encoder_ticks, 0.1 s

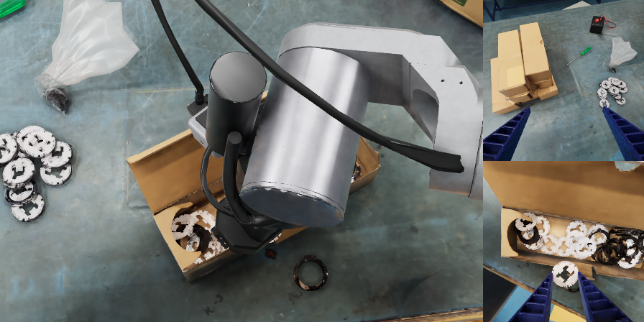R joints 74 -135 -95 -130 -103 71 -54, 297 -189 76, 12 12 -99, 54 -84 -4, 36. L joints 68 78 100 -139 108 52 73, 340 324 262, 77 -21 -60, -25 -97 1, 103. Camera 103 -147 727, 38 -4 -92, -13 -99 -1
2893,512,970,569,873,2859,1430,36,2819,2935,3191,467,3275,2635,2884,103

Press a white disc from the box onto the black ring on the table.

2900,587,975,487,903,2842,1441,25,2819,2935,3191,467,3275,2635,2884,103
